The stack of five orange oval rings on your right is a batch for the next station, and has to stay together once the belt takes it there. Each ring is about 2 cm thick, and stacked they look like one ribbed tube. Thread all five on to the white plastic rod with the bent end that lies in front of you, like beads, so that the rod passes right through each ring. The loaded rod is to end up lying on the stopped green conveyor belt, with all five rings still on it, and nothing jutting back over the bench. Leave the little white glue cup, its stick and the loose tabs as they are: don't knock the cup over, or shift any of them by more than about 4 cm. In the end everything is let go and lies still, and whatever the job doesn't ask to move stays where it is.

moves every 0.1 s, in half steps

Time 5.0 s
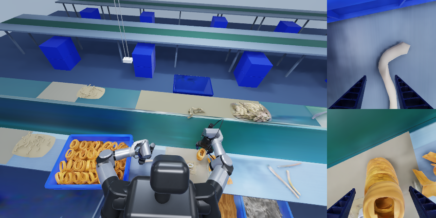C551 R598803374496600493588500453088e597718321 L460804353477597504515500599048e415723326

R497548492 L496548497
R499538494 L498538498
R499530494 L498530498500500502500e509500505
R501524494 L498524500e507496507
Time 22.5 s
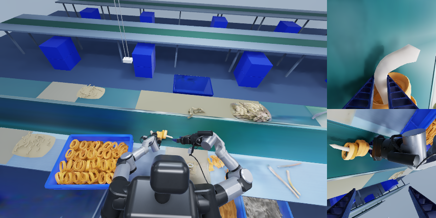C551 R531742376436570532426454452087e617712300 L484813420494576565512436576022e446736327

hold
L498504498
hold
hold
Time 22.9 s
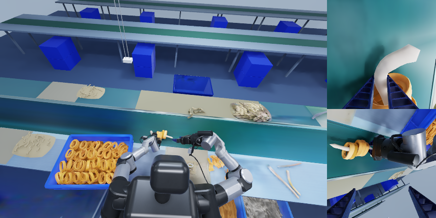C551 R531742376436570532426454452087e617712300 L484813420493575565512436576022e446736327

hold
L500500500500500500519
L500500500500500500519
L500500500500500500515
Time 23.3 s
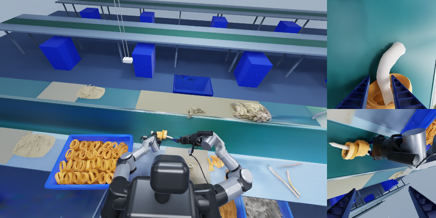C551 R531742376436570532426454452087e617712300 L484814420493576565512436576038e446736327

hold
hold
hold
hold
L496480482
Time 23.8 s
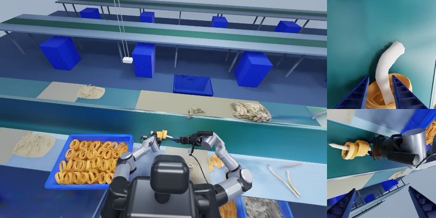C551 R531742376436570532426454452087e617712300 L484813419493576565512436576039e444736327

L490458467
L490434451
L490418437
L493424440
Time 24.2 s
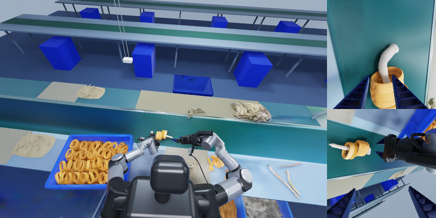C551 R531742376436570532426454452087e617712300 L480800408492576565512436576039e431736324

L496434450
L501464474e478506487
L505488493e497510490
hold
